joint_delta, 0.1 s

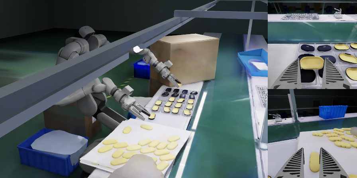R joints -104 -36 -8 -144 57 -35 -63, 528 -271 97, 88 -22 -42, -25 -97 -2, 53. L joints 105 70 -17 -116 -88 40 27, 586 422 81, 78 1 -63, 2 -100 1, 79. Camera 971 -1660 803, -33 88 -34, 94 35 0

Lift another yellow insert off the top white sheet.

R499526501509465483517502 L485503515514496501499488
